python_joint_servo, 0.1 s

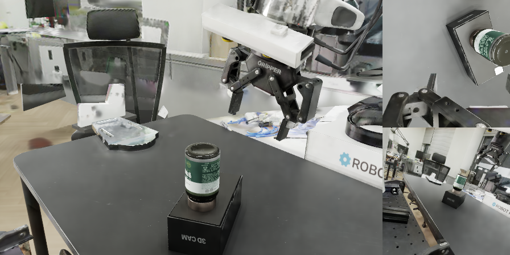R joints -8 -6 -9 -136 17 125 -31, 463 -87 263, 1 24 -97, -9 97 24, 88. Camera 50 -404 449, 62 70 -35, 75 -66 0
arm.servo_j([-0.136, -0.113, -0.155, -2.367, 0.293, 2.187, -0.550])
arm.gripper.move(0.088)

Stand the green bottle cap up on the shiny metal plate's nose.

arm.servo_j([-0.173, 0.049, -0.263, -2.290, 0.665, 2.068, -1.140])
